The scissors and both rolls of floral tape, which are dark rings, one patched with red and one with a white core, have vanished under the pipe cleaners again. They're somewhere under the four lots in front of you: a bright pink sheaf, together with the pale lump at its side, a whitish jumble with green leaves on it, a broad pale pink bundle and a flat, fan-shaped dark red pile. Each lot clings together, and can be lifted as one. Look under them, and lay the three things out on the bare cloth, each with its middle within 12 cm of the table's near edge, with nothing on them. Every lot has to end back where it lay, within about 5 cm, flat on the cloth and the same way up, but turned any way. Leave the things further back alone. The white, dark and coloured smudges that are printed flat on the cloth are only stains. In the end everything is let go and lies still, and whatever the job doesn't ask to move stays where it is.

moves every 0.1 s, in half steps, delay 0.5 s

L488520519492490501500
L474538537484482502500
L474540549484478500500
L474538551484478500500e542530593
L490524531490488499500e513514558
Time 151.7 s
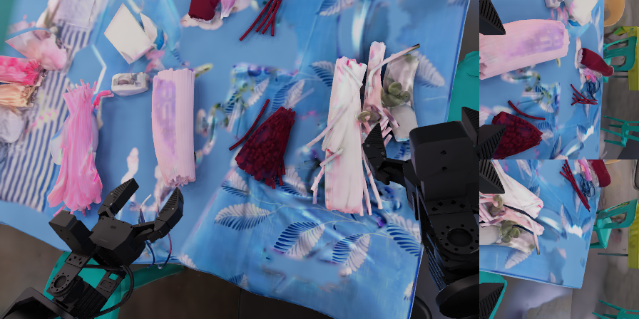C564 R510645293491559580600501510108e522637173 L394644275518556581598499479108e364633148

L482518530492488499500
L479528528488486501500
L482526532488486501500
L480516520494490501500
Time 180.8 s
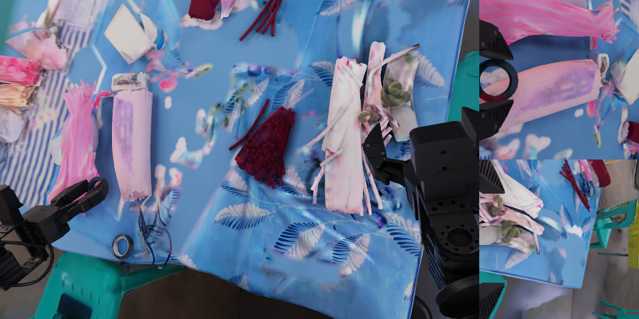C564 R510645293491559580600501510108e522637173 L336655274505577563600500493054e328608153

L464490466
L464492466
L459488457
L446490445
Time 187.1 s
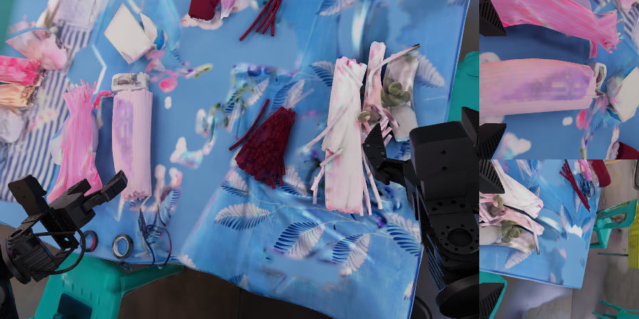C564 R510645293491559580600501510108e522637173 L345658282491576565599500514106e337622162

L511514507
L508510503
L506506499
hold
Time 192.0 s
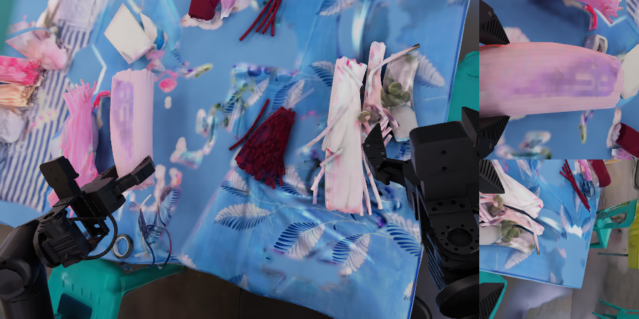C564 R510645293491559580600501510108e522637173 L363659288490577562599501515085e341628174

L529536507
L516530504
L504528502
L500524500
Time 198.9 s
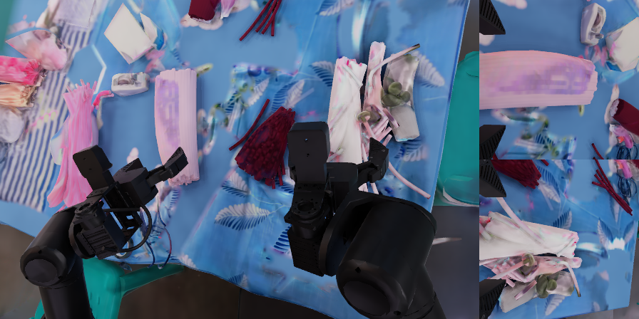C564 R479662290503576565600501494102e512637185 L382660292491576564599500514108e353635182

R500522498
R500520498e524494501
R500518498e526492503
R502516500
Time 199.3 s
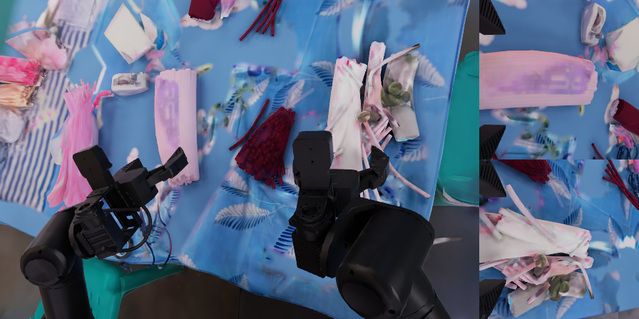C564 R479670288504576564600500493102e519637183 L382660292491576564599500514108e353635182

R498514500
R500512500
R500506498500500500460
R500502498500500500460e510496501
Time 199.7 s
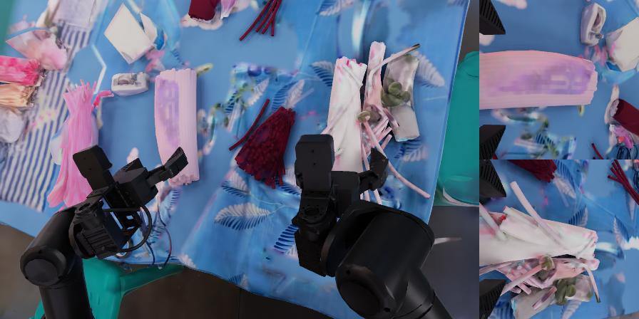C564 R479674288504577564600500493102e522636182 L382660292491576564599500514108e353635182

R500502500500500500460e510496503
R502500500500500500460
R500500500500500500460
R500502500500500500460
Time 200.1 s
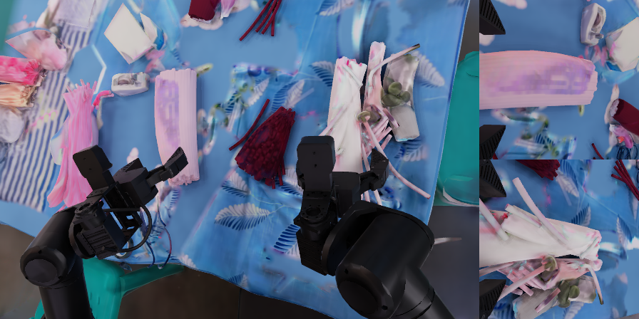C564 R479676288504577564600500494100e524636182 L382660292491576564599500514108e353635182

R500502500500500500460
R500500500500500500460
R500500500500500500460
hold
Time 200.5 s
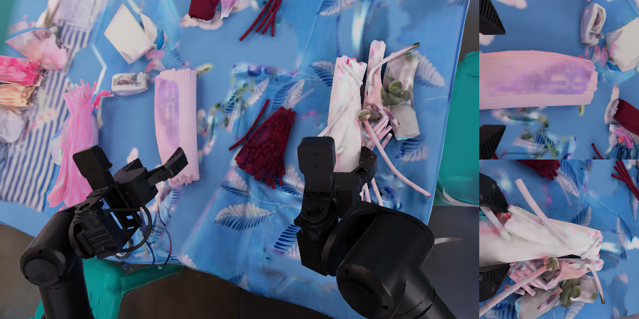C564 R479676288504576564600500494062e525635183 L382660292491576564599500514108e353635182

hold
hold
hold
R505456509
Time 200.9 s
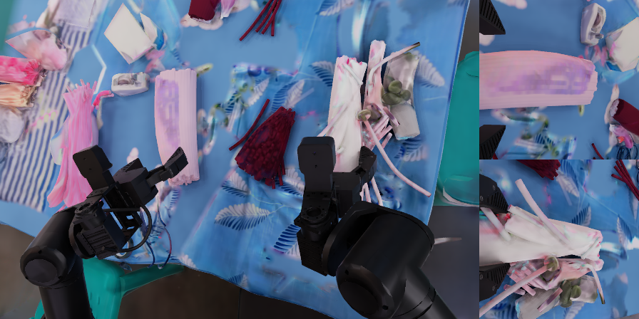C564 R479676288504576564600500494061e525635183 L382660292491576564599500514108e353635182

R510412519
R520402555504490502490
R530422576506480503490
R543446579504482498490
R540452575504486498490
R534456570504486500490
R525468547502492498490
R525468547502492498490
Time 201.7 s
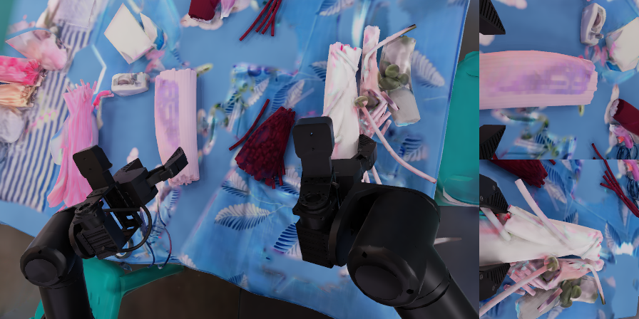C564 R480664292499578563600501500061e525633191 L382660292491576564599500514108e353635182

R520468555502486500490e537452545
R533460564504488498490e543444547
R527468545504494498490
R516474536502494500490
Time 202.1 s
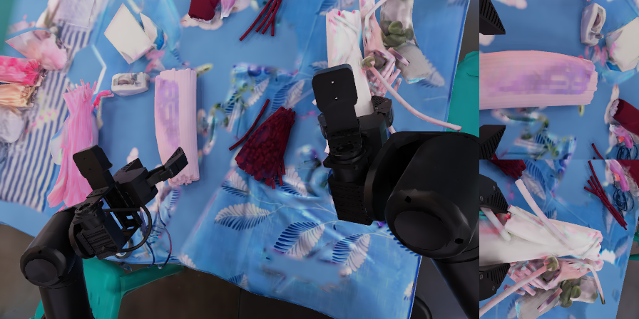C564 R486658304492577563599501512061e532626202 L382660292491576564599500514108e353635182

R512480532500492500490
R518476534502494498490
R513478530502494498490e524464519
R507482523502494500490e522466515
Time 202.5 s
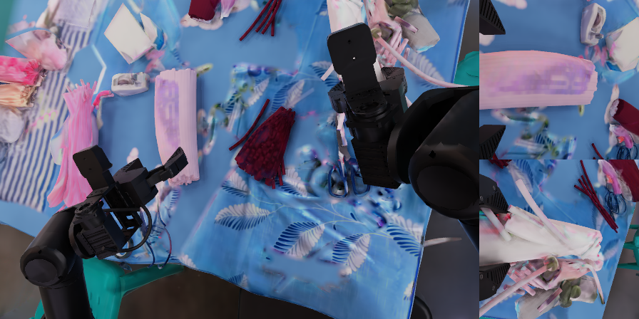C564 R491653314487577562598500519061e538618210 L382660292491576564599500514108e353635182

R510484519
R508486517502498498490
R504486517502496500490
R504484517
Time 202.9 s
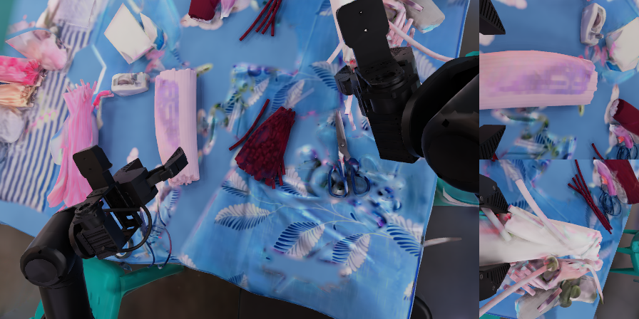C564 R494650320484577561597500525061e541612215 L382660292491576564599500514108e353635182

R508486517502498500490
R503490512e509484505
R501492506e510488503
R502492504
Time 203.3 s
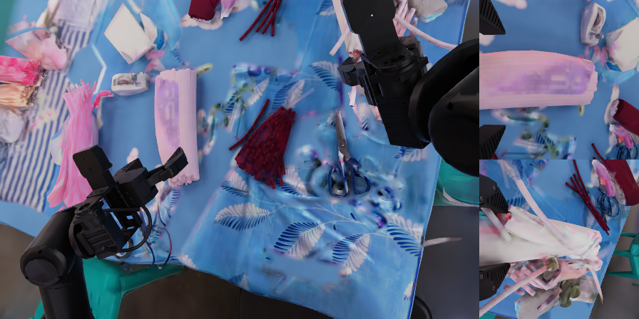C564 R495649323483577561596500527061e543608217 L382660292491576564599500514108e353635182

R500492504
R498492504
R498492504
R498492504
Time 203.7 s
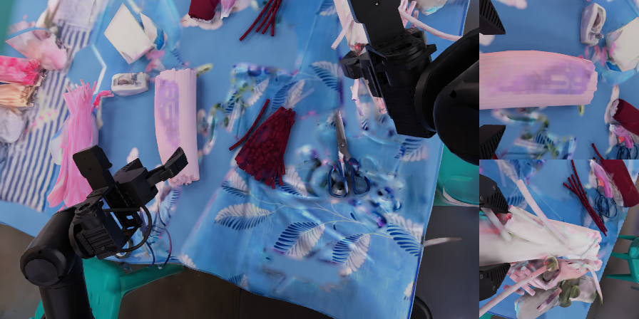C564 R496647325481577561596501529061e544605218 L382660292491576564599500514108e353635182

R498494502
R500496502
hold
hold
hold
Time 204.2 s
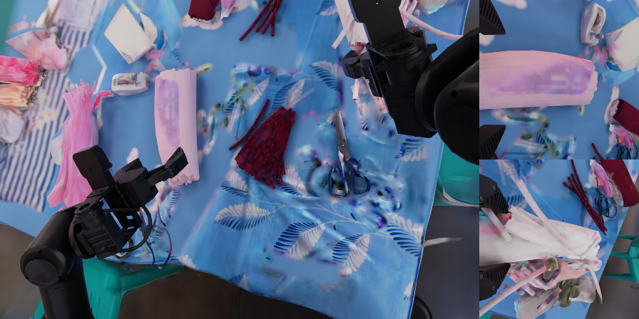C564 R496647325481577561596500529061e545605218 L382660292491576564599500514108e353635182

L530500497
L561502495500502500500
L571502494
L567504494500504500500
L571506494
L579508493500506498500
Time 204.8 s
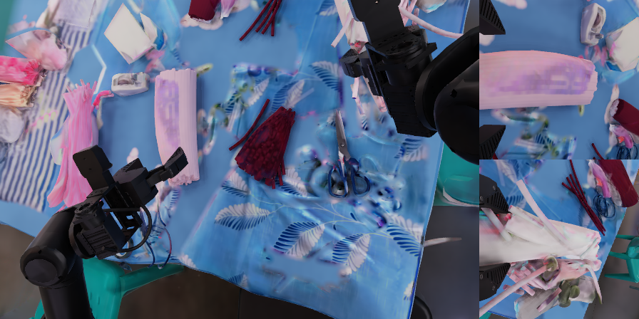C564 R496646326481577561596500529061e545605218 L382660292491576564599500514108e353635182

L577510493500506498494
L577510493500504498494
L578512491498504498494
L578512491498504498495
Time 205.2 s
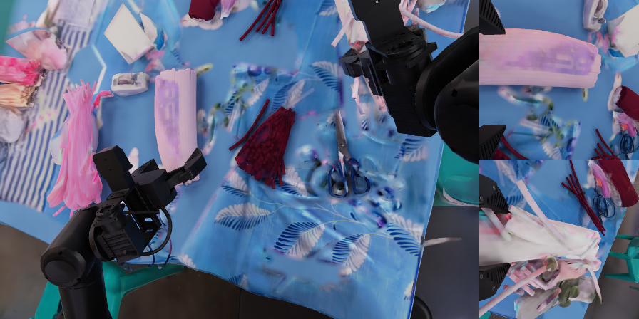C564 R496646326481577561596500529061e545605219 L394661291490576564599501514108e360638183

L577512493
L578510491500504500500
L578510491e527502513
L578512491500504498500e524502515
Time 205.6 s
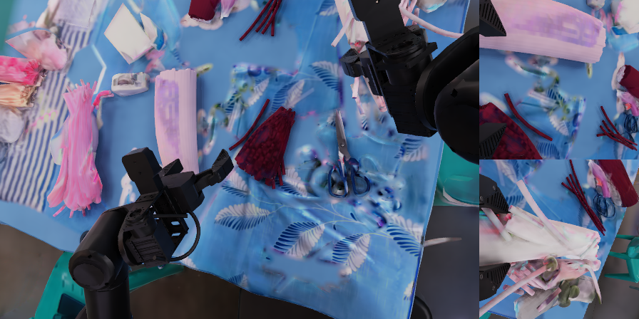C564 R496646326481577561596500529061e545605219 L407662290492576564599501511105e367640184

L576512491
L578512491498506500495
L580510491498506500495
L575510493500504500495
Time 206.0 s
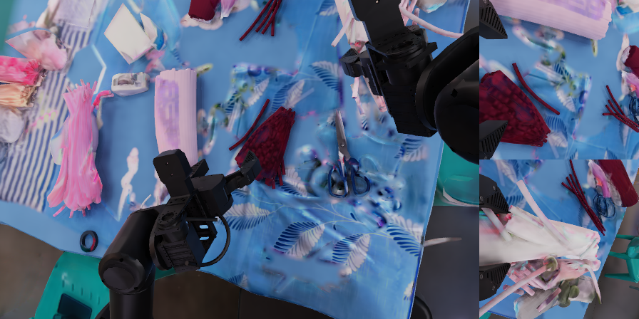C564 R496646326481577561596500529061e545605219 L421665288494576564600501509101e375642185

L576512491500504500495e528498519
L578512489e526496523
L575510493
L578510491500504500500
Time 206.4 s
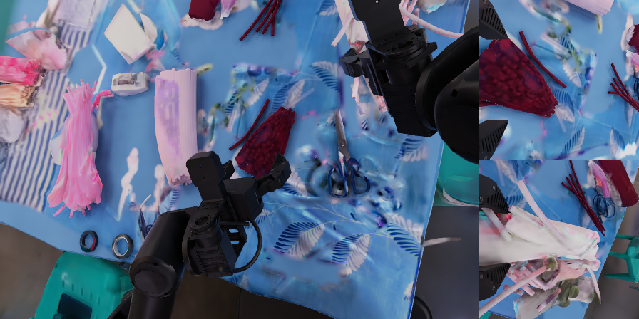C564 R496646326481577561596500529061e545605219 L436667287495577564600500507100e381642188

L576510491500506498500
L570510490
L545506495e513494526
L539504496500502500495e507492527
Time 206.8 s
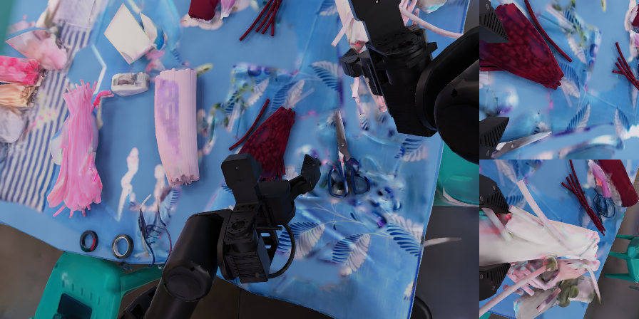C564 R496646326481577561596500529061e545605219 L452669285496576564600501505094e388642191

L534504500500502502495
L537506494
L531502495
L525502497
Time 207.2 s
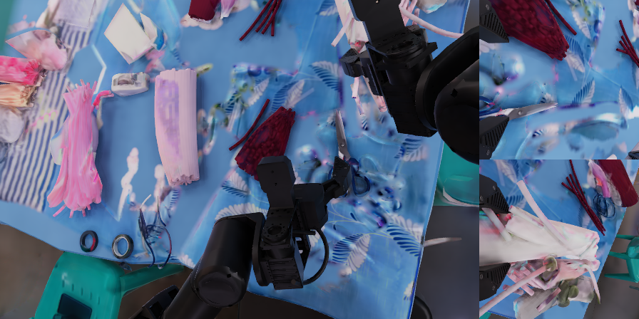C564 R496646326481577561596500529061e545605219 L464671284498576565600500503093e395641193

L520500498
L518500498502502500500
L518502498
L520502498
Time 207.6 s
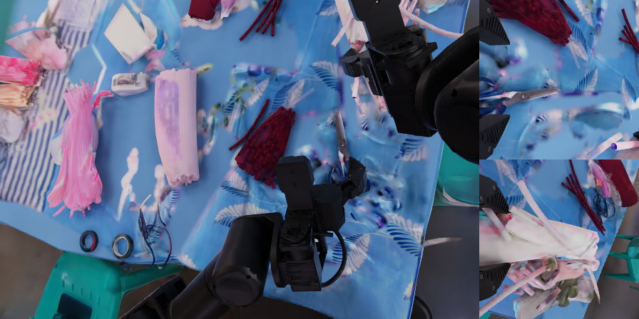C564 R496646326481577561596500529061e545605219 L471672283499577564600500502089e397639198

L518500498
L510498499
L506500499
hold
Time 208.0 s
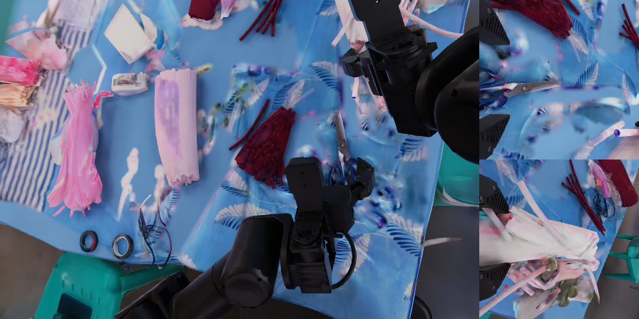C564 R496646326481577561596500529061e545605219 L474673283499577564600500502089e398638201

hold
L504498498
L504498498
hold
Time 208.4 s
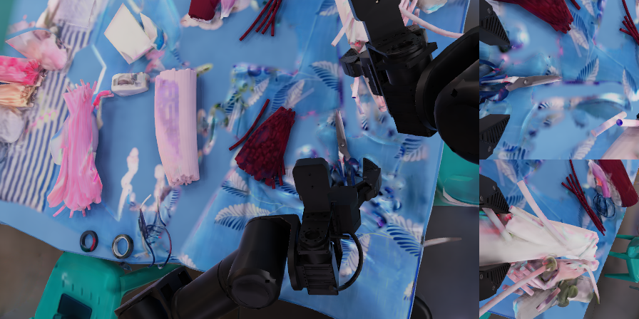C564 R496646326481577561596500529061e545605219 L477673282499576565600500501089e398638203

hold
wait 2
L502510500
L502518502
L502522500
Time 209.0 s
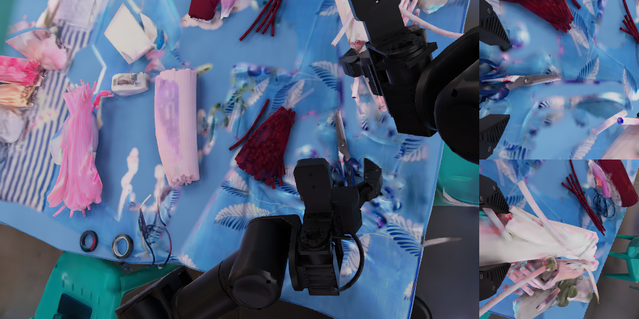C564 R496646326481577561596500529061e545605219 L477673282499576565600500501089e398638203

L500518498
L500518498e488496515
L500520498e488496519
L498516504
L500512500
L498508500500502500460
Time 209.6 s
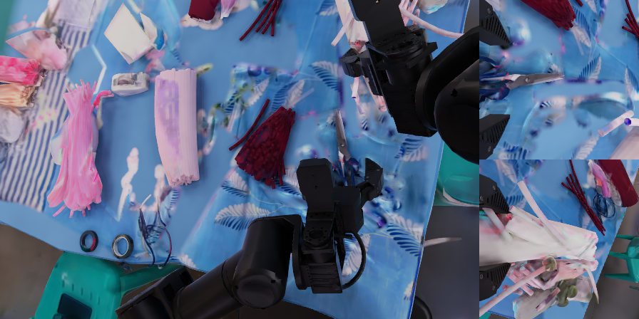C564 R496646326481577561596500529061e545605219 L478676283499576565600500501089e398638203

L498504500500502500460
L498502500500500502460
L500502500498500500460
L500502498498500500460
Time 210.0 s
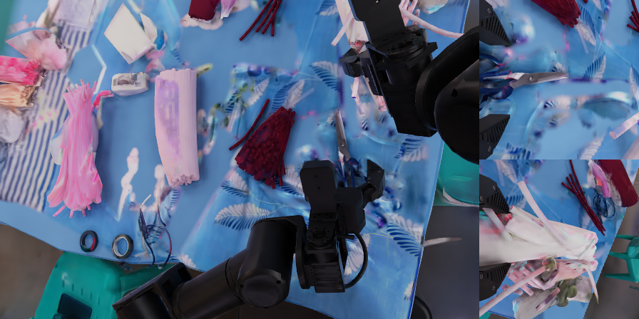C564 R496646326481577561596500529061e545605219 L478679282499576565600500501089e397637205

L500502498500500500460
L500502498500500500460
hold
hold
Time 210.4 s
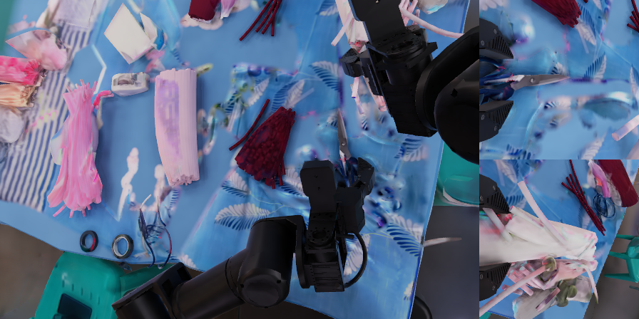C564 R496646326481577561596500529061e545605219 L478679283499576565600500501057e397637205

hold
hold
L493474489500502500490
L488446481
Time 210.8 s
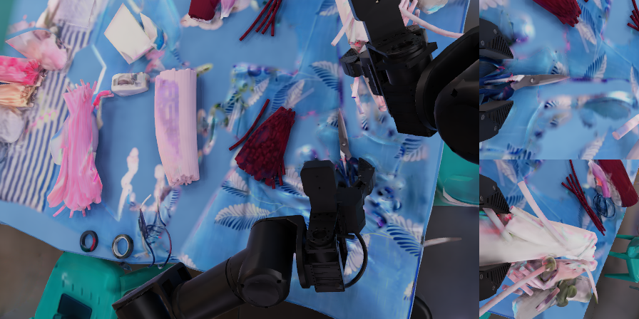C564 R496646326481577561596500529061e545605219 L478679283500576565600500501057e397637205

L489440487502502498490
L492464485502518498490
L486486480500532500490
L478490477502536500490
L480484478504536500490
L477490471504536500490
Re508492499 L478490467502536500490
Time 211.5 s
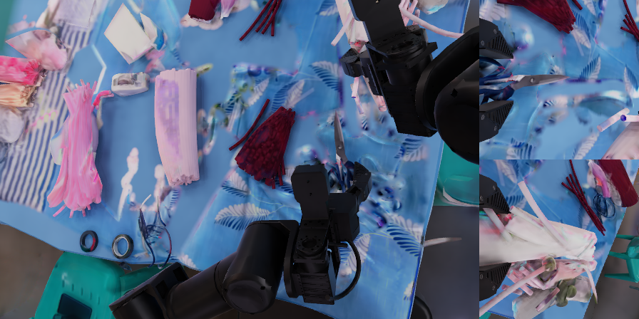C564 R496646326481577561596500529061e545605219 L477672279502577564600500497057e393637205

Re510490499 L476494463502536500490
L478494465504536498490
L474496463502538500490
L474496463502538500490
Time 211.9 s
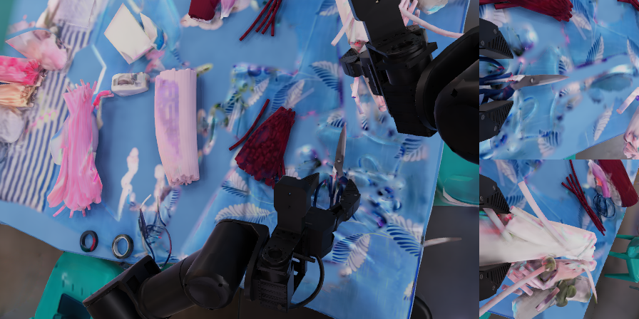C564 R496646326481577561596500529061e545604219 L473671272518577561596500471057e379636207

L476494465504536500490
L476496463504536500490
R489514477500506500490 L480496467502532500490
R479528453500512500490 L481496476502526502490
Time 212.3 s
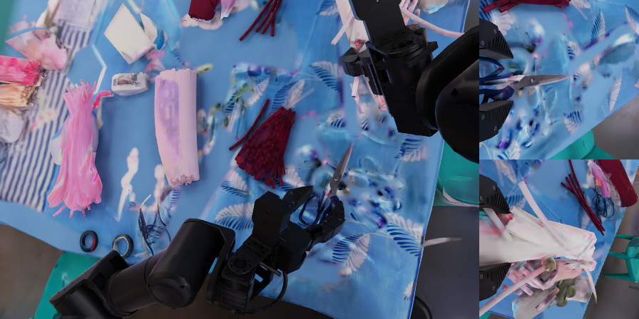C564 R496646326481577561596500529061e546604219 L469672264535577553585499447057e364632209

R465542436500512502490 L484496478504524500490
R475528457500508502490 L489496489504514500490
R475528457498508502490 L489498487502514500490
R477528453500514500490 L490496479502520500490
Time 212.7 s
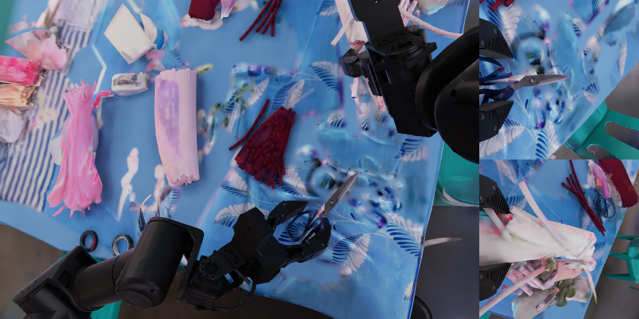C564 R496647326481577561596500529061e546603219 L465672256547577544570499428057e352626210

R465540438500514502490 L482498478502524500490
R473528457500508502490 L489496487502516500490
R475526457498508502490 L489496489502514500490
R478530449500512500490 L488496479502520500490
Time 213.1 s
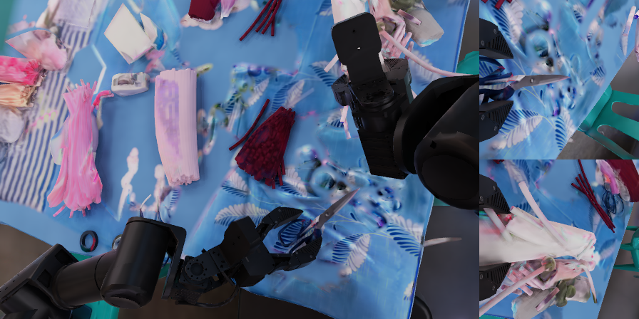C564 R492652316487577563598500521061e545611212 L461672251552577537558500418057e345621211

R465540436500512502490 L482500478502524500490
R475530455498508502490 L491498487502514500490
R473530457498508502490 L490498485502516500490e486488496
R475534451500516500490 L487496472502526500490
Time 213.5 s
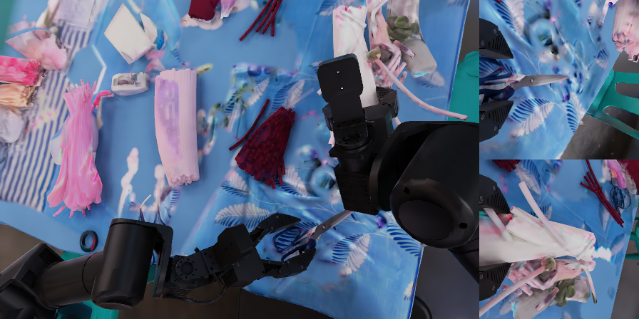C564 R488658307494576564599499511061e542619205 L459672246558577528544499410057e340616212

R468540444498512502490e461538451 L483500476500522500490
R473552457498506502490e471530454 L486498478500524500490
R485558470 L486500478502526500490
R487560472 L486500482504522500490
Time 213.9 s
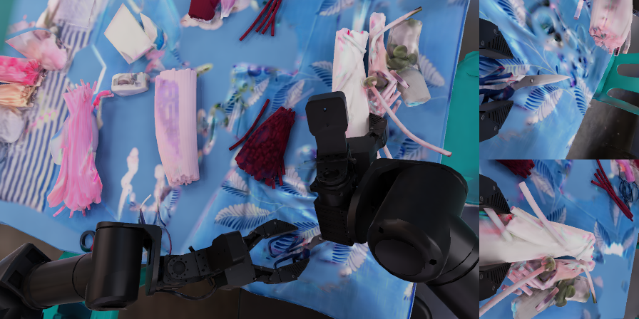C564 R484663298498577564600500504061e539624198 L457673242560577521534500406057e336612212

R488538481496500502540 L486502478502526500490
R493518487496500502540 L487502476500534498490
R496504496500498500538 L486512484502522500490
R498504496500498500520 L489520493502508502490
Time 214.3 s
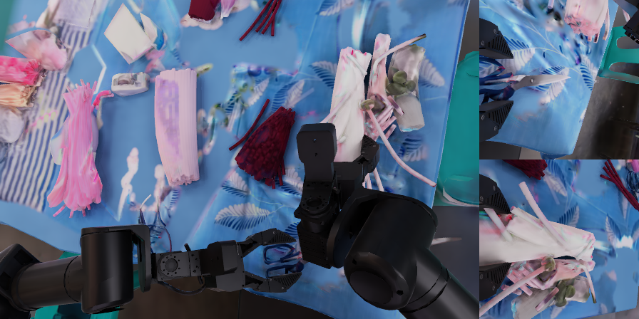C564 R481671291504576565600499494061e533630190 L454673236564577508514499401057e333607212

R498504496498500500507 L495516491
R496504496 L494514495
R498502498 L495514493500502500490
L495514493
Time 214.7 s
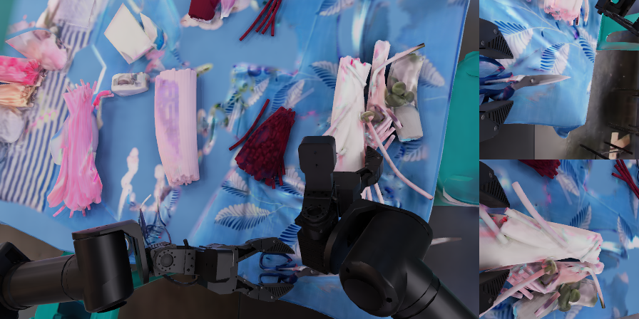C564 R479677288504576564600500493088e532632187 L451674230565576496494500400057e331604213

L495512493500502500490
L494512495
L496508498500502500533
L500502500500502500533
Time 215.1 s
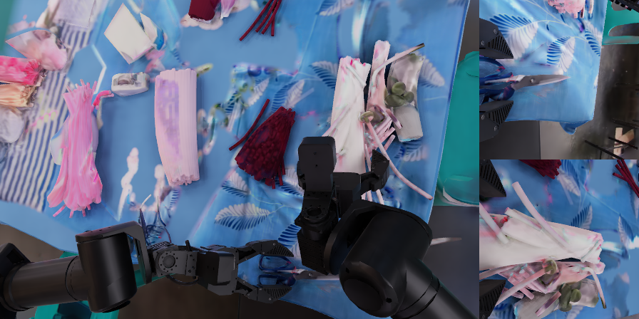C564 R479677288504577564600500493102e532632187 L450677229564577494491500400057e330604212

L500500502502500500529
L500500504502500500513
hold
hold
